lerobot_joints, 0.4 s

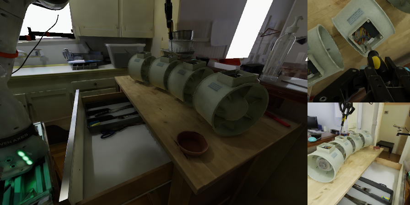R joints -5 28 0 -47 4 91 37, 727 -48 391, 26 6 -96, 64 74 22, 25. Camera 141 -597 321, 60 66 -45, 75 -66 3
{"j1.pos": -5.4, "j2.pos": 28.2, "j3.pos": 0.3, "j4.pos": -47.0, "j5.pos": 4.1, "j6.pos": 90.6, "j7.pos": 36.7, "grip.pos": 28}

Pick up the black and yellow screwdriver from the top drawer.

{"j1.pos": -5.6, "j2.pos": 24.0, "j3.pos": 0.3, "j4.pos": -48.7, "j5.pos": 3.7, "j6.pos": 89.0, "j7.pos": 34.7, "grip.pos": 0}
